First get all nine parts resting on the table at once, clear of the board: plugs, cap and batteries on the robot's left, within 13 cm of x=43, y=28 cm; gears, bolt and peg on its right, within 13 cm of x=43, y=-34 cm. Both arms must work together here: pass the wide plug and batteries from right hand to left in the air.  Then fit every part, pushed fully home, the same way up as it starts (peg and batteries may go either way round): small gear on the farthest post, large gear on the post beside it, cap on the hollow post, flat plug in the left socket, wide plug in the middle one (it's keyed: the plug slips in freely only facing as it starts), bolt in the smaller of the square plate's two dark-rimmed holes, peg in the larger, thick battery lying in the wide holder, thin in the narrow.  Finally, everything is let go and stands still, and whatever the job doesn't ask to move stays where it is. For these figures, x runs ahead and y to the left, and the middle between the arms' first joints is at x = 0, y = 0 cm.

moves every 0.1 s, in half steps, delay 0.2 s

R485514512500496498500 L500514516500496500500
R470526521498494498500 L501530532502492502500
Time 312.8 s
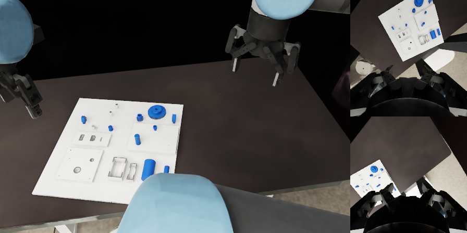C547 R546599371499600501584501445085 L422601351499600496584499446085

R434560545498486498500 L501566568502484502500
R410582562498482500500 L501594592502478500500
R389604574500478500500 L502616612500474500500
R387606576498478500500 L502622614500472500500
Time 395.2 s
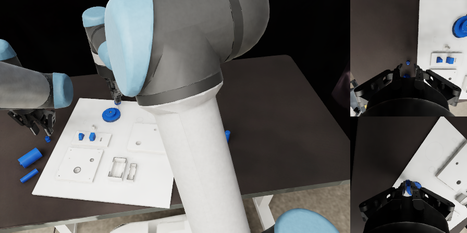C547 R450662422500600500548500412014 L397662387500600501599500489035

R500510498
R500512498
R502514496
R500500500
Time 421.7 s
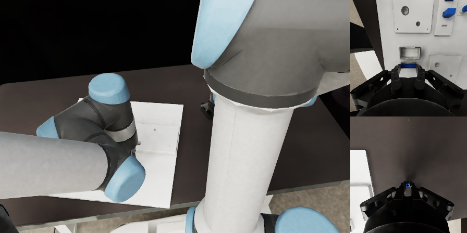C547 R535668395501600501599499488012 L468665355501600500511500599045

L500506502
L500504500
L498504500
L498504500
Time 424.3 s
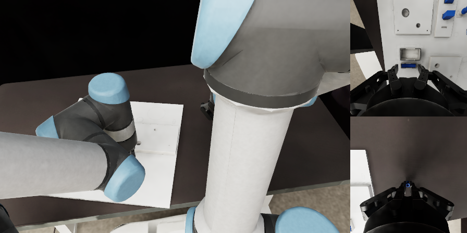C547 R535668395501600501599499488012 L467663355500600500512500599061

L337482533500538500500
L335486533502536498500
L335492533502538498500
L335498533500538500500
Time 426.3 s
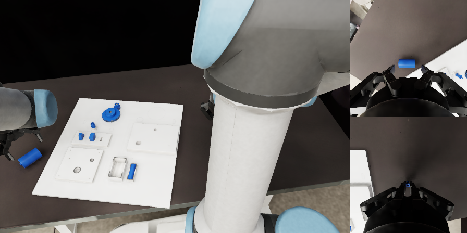C547 R535668395501600501599499488012 L391662369500600500566500575079

L495532494
L500524498500498500494
L500516496500498500494
L500508496500498500490
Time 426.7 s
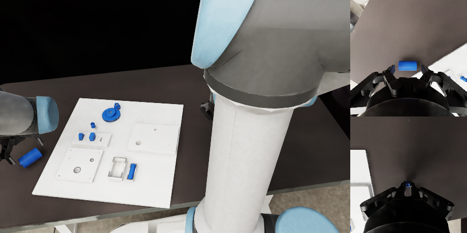C547 R535668395501600501599499488012 L390666368500600501566499575078

L500506496498500500495
L500504496498500500492
L500504496
L500500498500500500460
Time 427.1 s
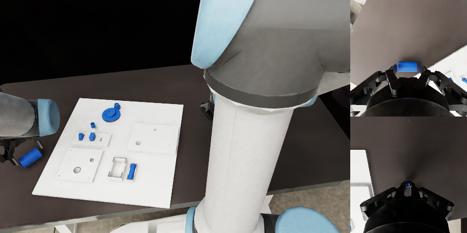C547 R535668395501600501599499488012 L390668368500600501565499576067

L500498498500500500460
L500498498500500500460
L500500498500500500460
L500500498500500500460
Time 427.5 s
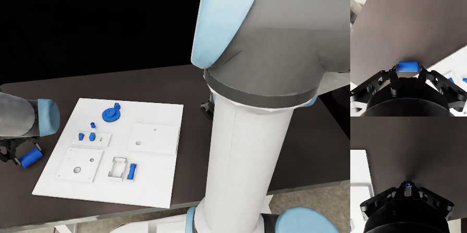C547 R535668395501600501599499488012 L390668368500600500565500576055

L500500498500500500460
L500480500
L500462500
L524434498500494500490
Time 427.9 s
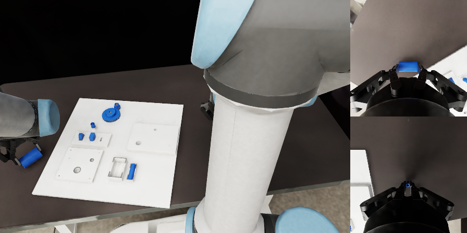C547 R535668395501600501599499488012 L390667368500600500565500576055

L550420493500488500490
L599434488500476500490
L629458483502468500490
L653484478502462500490
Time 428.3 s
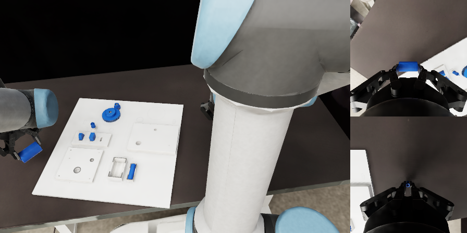C547 R535668395501600501599499488012 L396657367500600500562500579055

L653488478502460500490
L654496476500460500490
L654500476500460500490
L652508474500462500490
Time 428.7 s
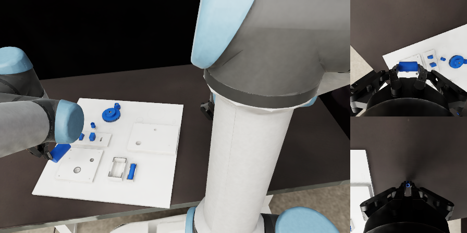C547 R535668395501600501599499488012 L422653363500600500542500591055

L650510476500462500490
L623520479500470500490
L597524484500476500490
L549530491500488500490
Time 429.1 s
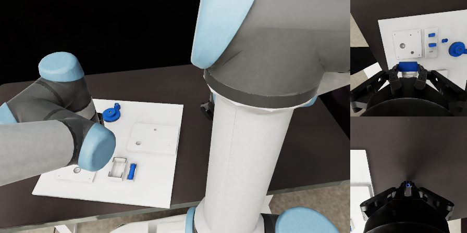C547 R535668395501600501599499488012 L449654359500600500519500598055

L524528498
L502518500
L500510500
hold
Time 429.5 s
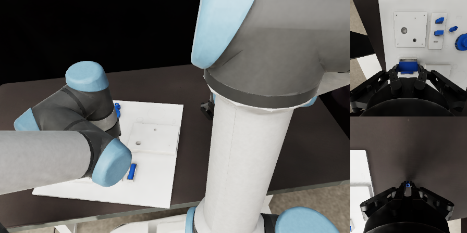C547 R535668395501600501599499488012 L458659357500600501511499599055

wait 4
L500504500
L500506498
L500506498
L500506500
L500506500
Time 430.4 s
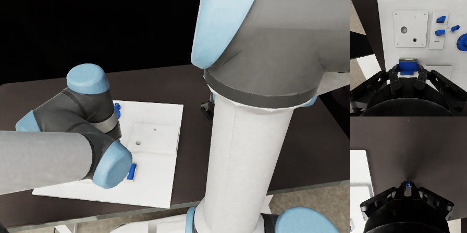C547 R535668395501600501599499488012 L458660357500600500511500599055

L500506500
L500504500
hold
L500504500
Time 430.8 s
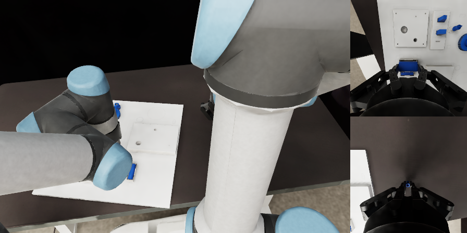C547 R535668395501600501599499488012 L458661357500600500511500599055

L500504500
L500506502
L500506502
L500506502
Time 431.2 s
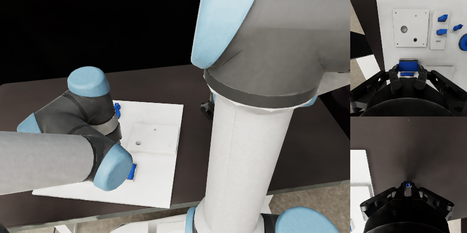C547 R535668395501600501599499488012 L458662357500600500511500599055

L500504500
L500504500
L500506500
L500504502
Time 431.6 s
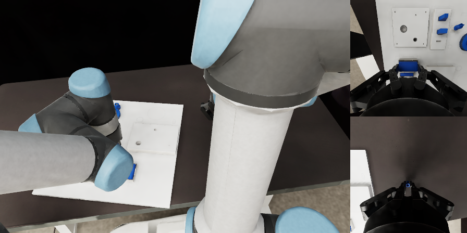C547 R535668395501600501599499488012 L458663357500600500511500599055

L500504502
L500504500
hold
L500504500
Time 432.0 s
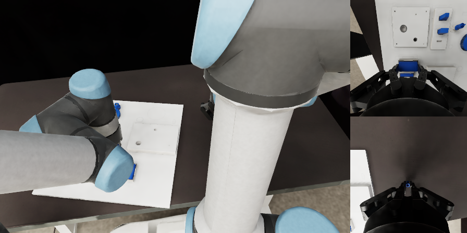C547 R535668395501600501599499488012 L458664357500600500511500599055

L500504502
L500504502
L500504500
L500504500
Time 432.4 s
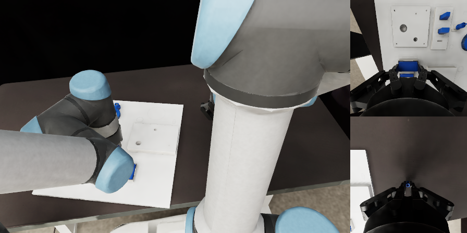C547 R535668395501600501599499488012 L458664357500600500511500599055

L500506500
L500504500
L500504500
L500504500
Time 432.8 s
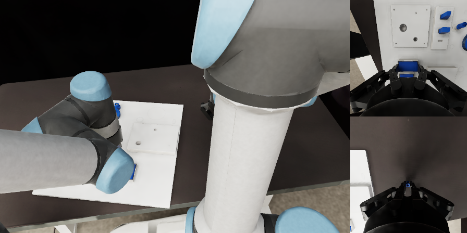C547 R535668395501600501599499488012 L458665357500600500511500599055

L500506500
hold
hold
hold
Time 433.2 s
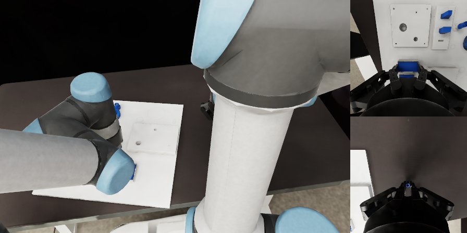C547 R535668395501600501599499488012 L458666357500600500511500599055

hold
R500480500 L500500500500500500515
R500458500 L500500500500500500515
R492420497 L500500500500500500515
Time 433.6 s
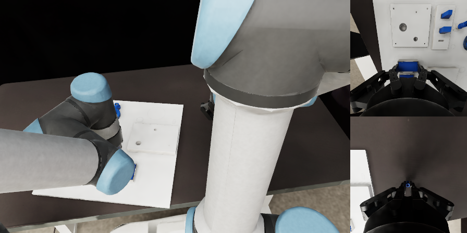C547 R535667395501600501599499488012 L458666357500600500511500599055

R481396496 L500498500500500500509
R434408483 L496476498500502500500
R392436471 L494454499500504500500
R353470457 L447424489500532500515
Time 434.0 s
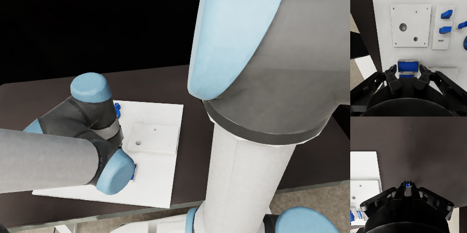C547 R533654394501600500599499488012 L458666357500600500511500599070

R349480455 L403414480500558500515
R344490454 L366404470502578500514
R344492454 L364402470502580500500
R342496454 L362402468502580498500
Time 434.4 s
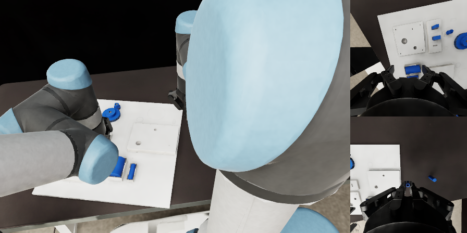C547 R508648387501600501599499488012 L446654354499600500533501594084

R342498454 L360404468500582498500
R344502454 L358408466502582498500
R344504454 L356410469502582500500
R345506456 L354414467502580500500
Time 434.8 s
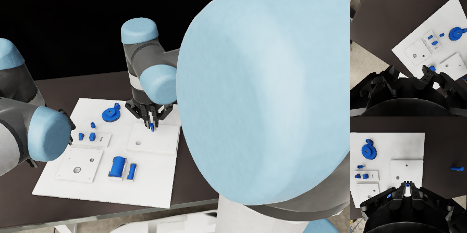C547 R480648378501600501599499488012 L421638348500600500575500566085

R344508454 L352418465500580500500
R355520457 L360424466500576500500
R363530458 L368430467500572500500
R413558475 L403448478502552500500
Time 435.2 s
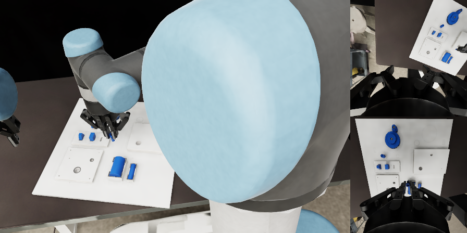C547 R452649370501600501599499488012 L395623342500600500598500521085

R454574487 L432464483502536500500
R494568499 L471484495500516500500
R496546498 L488490497500508500500
R500520500 L500496502
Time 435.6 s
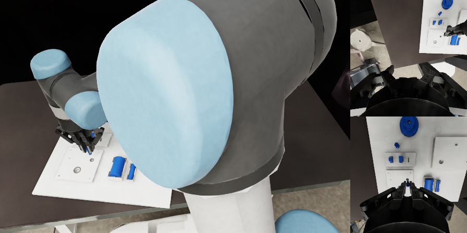C547 R438659366501600501599499489012 L379615338500600500600500490085

R500510500 L500496502
L500496502
L500496502
hold
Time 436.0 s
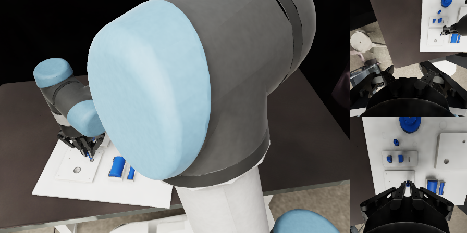C547 R438663366501600501599499488012 L378615338500600500599500488085

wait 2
R502502498
R502506498
R502508498
R500508500
R500506500
R500506500
R500504498
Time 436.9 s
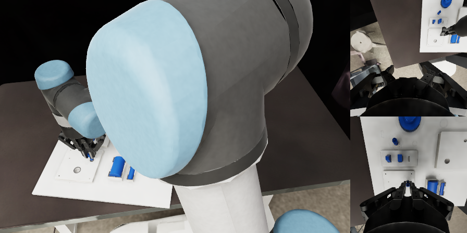C547 R438664366501600501599499488012 L378614338500600500599500488085

R500504498
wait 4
R502498498
R502494498
R502492498
R500490500
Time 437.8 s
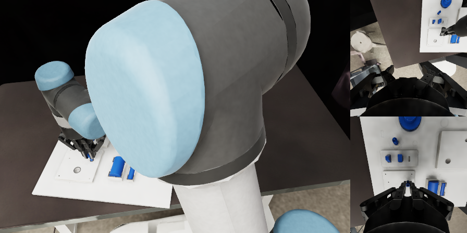C547 R438664366501600501599499488012 L378614338500600500599500488085

R500492500
R498496502
R498498502
R498500502
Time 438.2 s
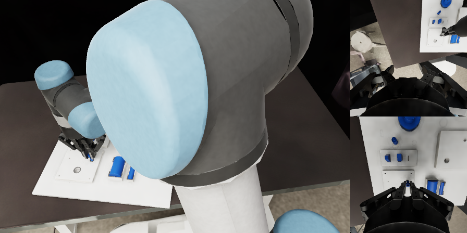C547 R438664365501600500599499488012 L378614338500600500599500488085

R498500502
R500502500
R500502500
R500502500
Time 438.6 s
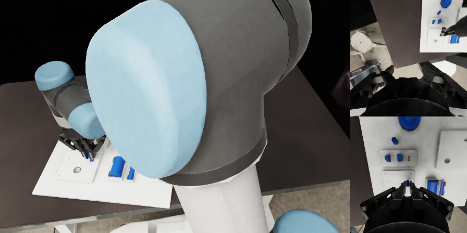C547 R438664365501600501599499488012 L378614338500600500599500488085

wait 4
R500498500
R500494500
R500492500
R498490502
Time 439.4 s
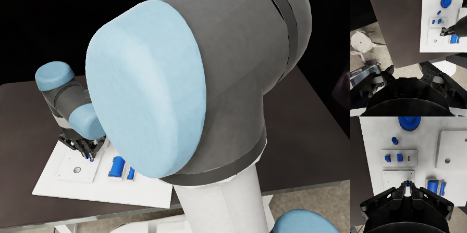C547 R438664365501600501599499488012 L378614338500600500599500488085

R496492502
R496494504
R498498502
R498500502
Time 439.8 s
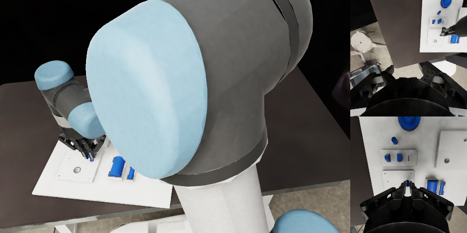C547 R438664365501600500599499488012 L378614338500600500599500488085

R498502502
hold
R498502502
R498502500
hold
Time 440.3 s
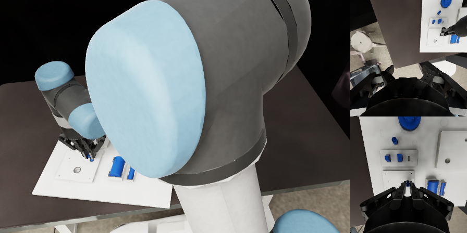C547 R438664365501600501599499488012 L378614338500600500599500488085

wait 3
R500502502
R500504502
R500506500
R500508500
R502508500
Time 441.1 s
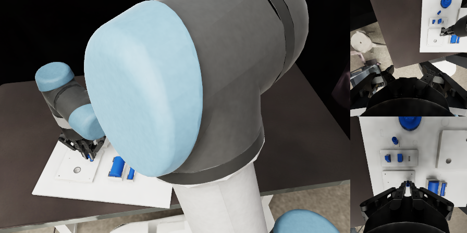C547 R438665366501600501599499488012 L378614338500600500599500488085

R502506500
R500504500
hold
hold
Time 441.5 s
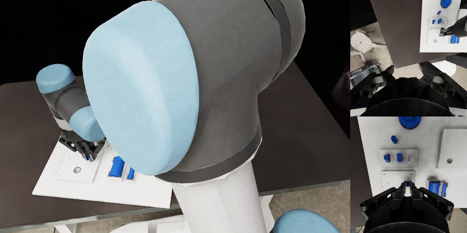C547 R438666365501600501599499488012 L378614338500600500599500488085

hold
hold
hold
R500500502502500500515
R500500502502500500515
